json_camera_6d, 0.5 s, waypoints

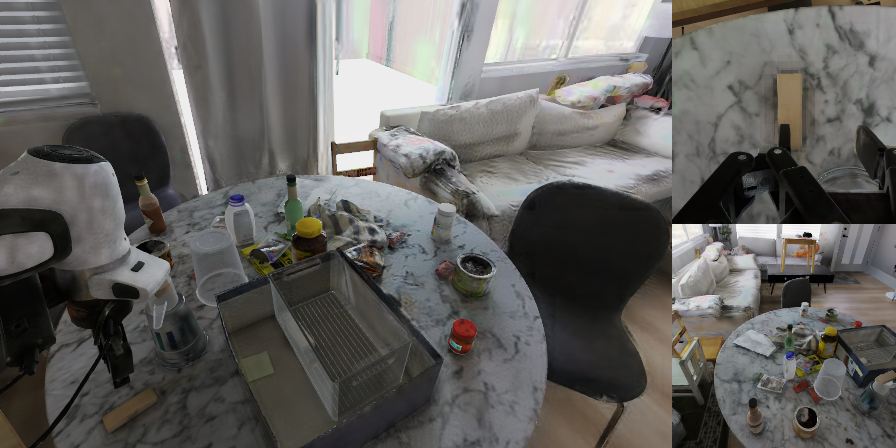R -342 224 539, -14 88 45, -67 -42 61, 52. Camera 583, 1 -82 -57
{"arm": {"position": [-0.342, 0.224, 0.539], "rotation": [-0.727, 0.216, -0.652, -0.672, -0.417, 0.612], "gripper": 0.052}}

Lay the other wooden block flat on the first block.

{"arm": {"position": [-0.338, 0.297, 0.555], "rotation": [-0.700, 0.259, -0.665, -0.702, -0.416, 0.577], "gripper": 0.052}}
